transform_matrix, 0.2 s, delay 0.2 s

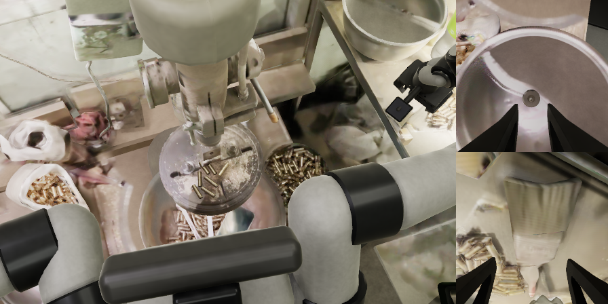R 381 -557 322, 11 -20 -97, 85 53 -1, 65. L 222 381 204, 14 -44 -89, -96 -30 -1, 27. Camera -78 -10 1203, 42 -8 -91, -19 -98 0
right matrix: -0.517 0.849 0.111 0.381 0.825 0.529 -0.201 -0.557 -0.230 -0.013 -0.973 0.322; gripper: 0.065
left matrix: 0.258 -0.955 0.144 0.222 -0.847 -0.296 -0.441 0.381 0.464 -0.008 -0.886 0.204; gripper: 0.027

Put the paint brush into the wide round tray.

right matrix: -0.523 0.845 0.113 0.383 0.822 0.535 -0.193 -0.551 -0.224 -0.008 -0.975 0.312; gripper: 0.066
left matrix: 0.257 -0.955 0.145 0.222 -0.847 -0.295 -0.441 0.381 0.465 -0.010 -0.886 0.204; gripper: 0.028
